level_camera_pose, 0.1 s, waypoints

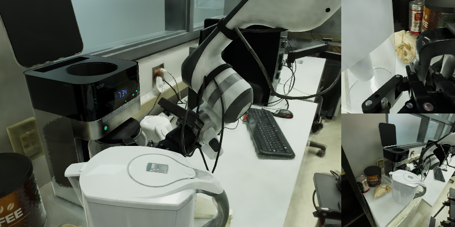R -76 390 471, -77 39 -51, -53 5 84, 20. Camera 654, 0 44 90, 100 0 0
R481598368423539449447505584020

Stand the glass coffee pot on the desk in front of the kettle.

R492595365427537442440506580000
